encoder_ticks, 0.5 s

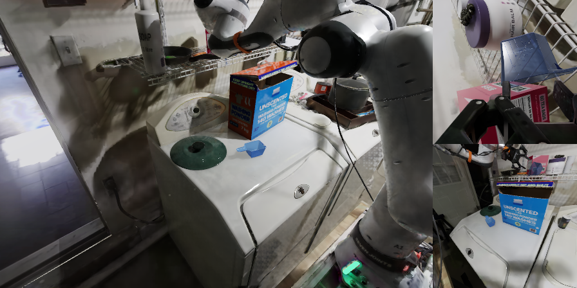R joints 9 32 -15 -67 -51 132 -18, 851 -139 390, 55 -67 -49, -35 35 -87, 54. Camera 13 518 566, 65 -48 -58, -59 -81 1
2155,2415,1879,1281,1473,3555,1846,54

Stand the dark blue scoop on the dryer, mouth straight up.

2160,2444,1873,1325,1455,3559,1849,54
